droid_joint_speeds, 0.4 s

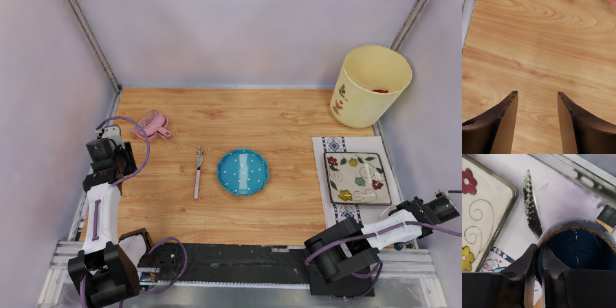R joints -67 54 31 -31 -14 1, 122 -496 90, 43 -43 -79, -85 -49 -20, 7. L joints 20 56 39 -24 4 3, 271 390 146, 73 19 -66, 25 -97 0, 42. Camera -166 12 966, 51 3 -86, 2 -100 -2

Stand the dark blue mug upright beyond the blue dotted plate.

[1.19, -0.14, -0.02, -0.09, 0.08, 0.08, 1.00, 0.00, 0.00, 0.00, 0.00, 0.00, 0.00, 0.53]
